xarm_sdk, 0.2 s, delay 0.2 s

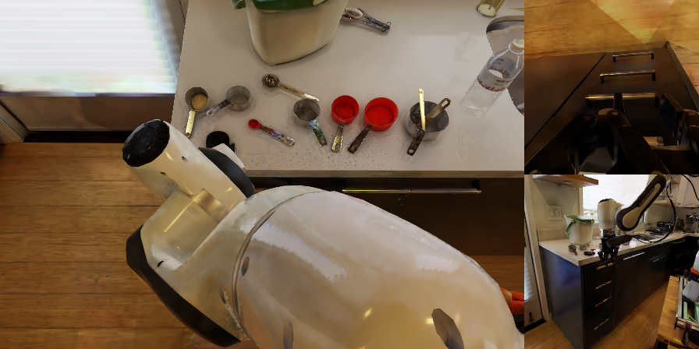R 484 113 -12, -1 -21 -98, 39 90 -20, 40. Camera 224 104 691, 44 -11 -89, -24 -97 0
arm.set_servo_cartesian([484.4, 113.5, -11.5, -168.5, 4.4, 157.6])
arm.set_gripper_position(387)

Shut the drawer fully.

finish()
